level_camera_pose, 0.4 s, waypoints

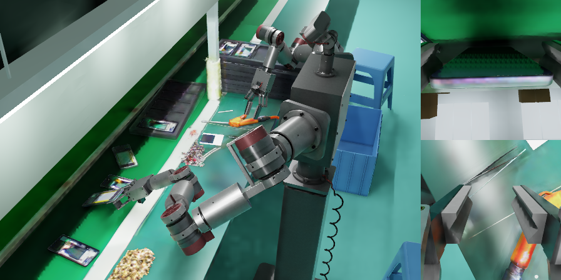R 180 1149 1879, -31 91 -29, -69 0 73, 39. L -356 1220 1401, -75 59 30, -39 -2 -92, 79. Camera 1251, 0 56 83, 100 0 0
R545787720469591471431500573039 L411805600425559530461498408079

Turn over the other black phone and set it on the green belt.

R545787720469591471431500573040 L415811599458589517463500407075
